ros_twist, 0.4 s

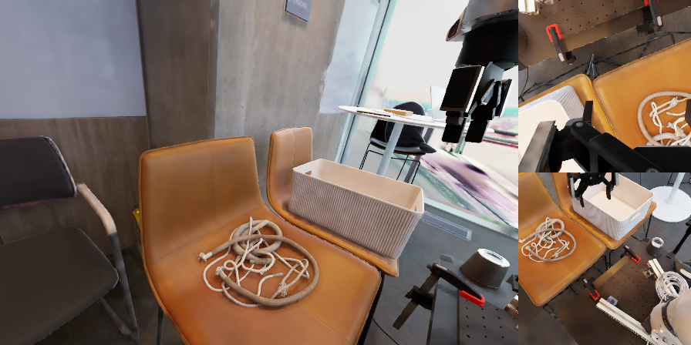R 427 3 348, -15 8 -99, 29 96 3, 85. Camera 426 483 407, 62 -67 -41, -69 -71 12

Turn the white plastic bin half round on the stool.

twist: {linear: {x: 0.056, y: -0.111, z: -0.064}, angular: {x: -0.01, y: 0.01, z: 0.22}}
gripper: {position: 0.085}
